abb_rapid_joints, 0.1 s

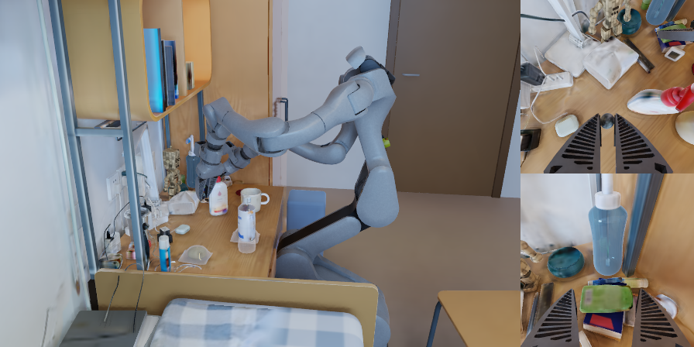R joints -69 10 -4 -112 19 -57 -44, 612 -248 54, 69 -31 -65, -41 -91 0, 106. L joints 7 42 61 -96 -91 79 21, 568 89 120, 28 -25 -93, -68 -73 0, 23. Camera 108 1778 843, 13 -93 -34, -99 -14 0
T_ROB_R: MoveAbsJ [-69.4,9.8,-3.9,-112.1,18.6,-57.5,-43.6], vmax, fine, tool0;
T_ROB_R: g_MoveTo 105.8;
T_ROB_L: MoveAbsJ [6.6,42.2,61.4,-96.2,-91.3,78.6,21.4], vmax, fine, tool0;
T_ROB_L: g_MoveTo 23.0;

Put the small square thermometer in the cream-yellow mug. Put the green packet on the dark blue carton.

T_ROB_R: MoveAbsJ [-71.2,10.4,-4.0,-119.4,19.5,-64.0,-44.8], vmax, fine, tool0;
T_ROB_R: g_MoveTo 105.4;
T_ROB_L: MoveAbsJ [-0.2,41.2,69.4,-100.1,-110.1,79.3,36.5], vmax, fine, tool0;
T_ROB_L: g_MoveTo 16.4;
